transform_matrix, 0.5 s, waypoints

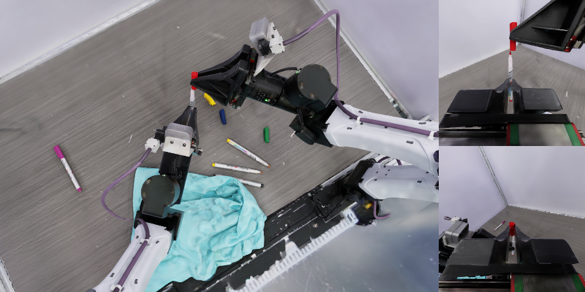R 367 -86 254, 73 66 18, 67 -65 -34, 13. L 347 -45 167, 71 -70 8, -70 -71 0, 9. Camera 157 2 752, 16 -10 -98, -53 -85 0
right matrix: 0.107 0.675 0.730 0.367 -0.373 -0.654 0.658 -0.086 0.921 -0.343 0.182 0.254; gripper: 0.013
left matrix: -0.059 -0.701 0.711 0.347 0.051 -0.713 -0.699 -0.045 0.997 -0.005 0.078 0.167; gripper: 0.009

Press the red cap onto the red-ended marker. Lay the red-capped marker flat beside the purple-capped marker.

right matrix: 0.123 0.665 0.737 0.371 -0.365 -0.660 0.656 -0.085 0.923 -0.350 0.162 0.245; gripper: 0.000
left matrix: -0.059 -0.703 0.709 0.346 0.056 -0.711 -0.701 -0.045 0.997 -0.002 0.081 0.168; gripper: 0.000
